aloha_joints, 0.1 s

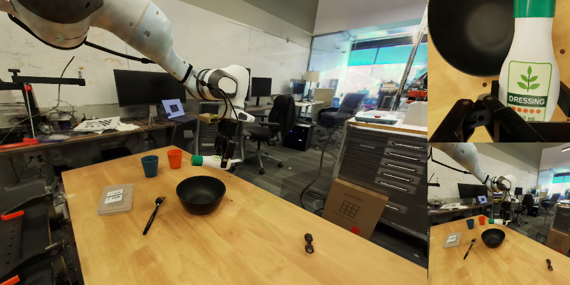R joints 4 59 -12 -64 9 109 17, 702 -48 123, -23 -1 -97, 39 91 -10, 60. Camera 281 -483 407, 63 71 -32, 75 -66 1
[0.065, 1.029, -0.205, -1.112, 0.152, 1.901, 0.292, 0.73]

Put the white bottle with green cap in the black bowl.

[-0.014, 0.912, -0.156, -1.338, 0.167, 1.873, 0.065, 0.24]
